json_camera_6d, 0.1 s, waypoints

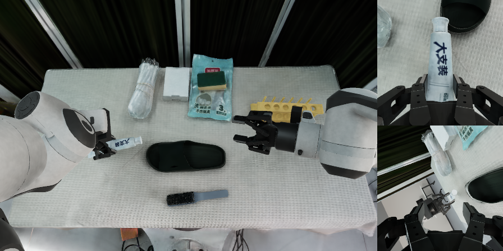R 139 11 703, -89 -15 43, 17 77 62, 60. L -256 64 822, 26 33 91, 19 90 -38, 38. Camera 855, 0 -40 -92
{"right": {"position": [0.139, 0.011, 0.703], "rotation": [0.418, -0.625, 0.659, 0.171, 0.767, 0.619], "gripper": 0.060}, "left": {"position": [-0.256, 0.064, 0.822], "rotation": [0.947, -0.272, -0.173, 0.189, 0.904, -0.383], "gripper": 0.038}}

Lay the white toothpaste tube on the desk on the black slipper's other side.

{"right": {"position": [0.131, 0.013, 0.698], "rotation": [0.509, -0.511, 0.693, 0.204, 0.854, 0.479], "gripper": 0.060}, "left": {"position": [-0.242, 0.062, 0.807], "rotation": [0.952, -0.261, -0.162, 0.181, 0.902, -0.391], "gripper": 0.000}}
